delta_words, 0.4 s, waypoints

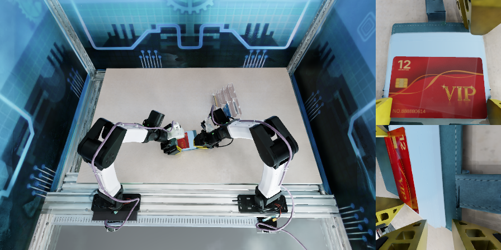R 35 932 420, -69 72 -7, 72 70 7, 22. L -57 939 446, 69 72 10, 14 0 -99, 84. Camera 953, -1 87 50, 100 1 0

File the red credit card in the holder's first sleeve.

R right 4 up 16 tipnear 1 tipright 1 close 1 L right 2 up 2 tipright 1 close 11
